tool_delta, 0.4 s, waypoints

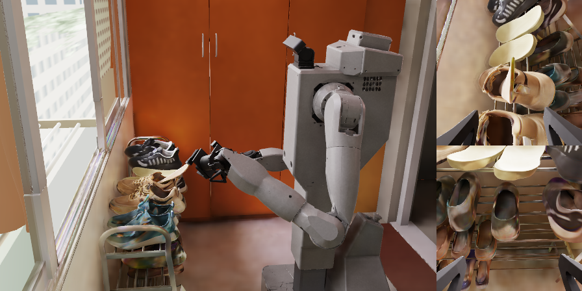R -34 848 1904, -92 38 -8, -9 0 100, 89. L -99 670 1595, -58 43 69, 66 75 9, 61. Base. Camera 857, 0 34 94, 100 0 0

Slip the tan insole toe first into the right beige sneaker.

R500500500 L498500486499499499502 B500500500
